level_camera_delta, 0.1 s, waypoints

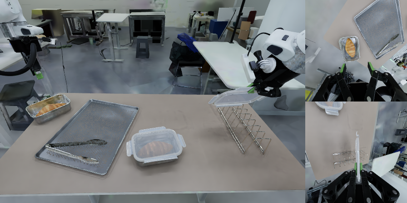R 361 279 469, -5 85 53, -11 -53 84, 9. L -510 337 631, 11 99 -11, 71 -15 -69, 78. Camera 559, 2 59 81, 100 -3 0

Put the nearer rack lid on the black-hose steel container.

R380510500515477504491 L600490450493503492499
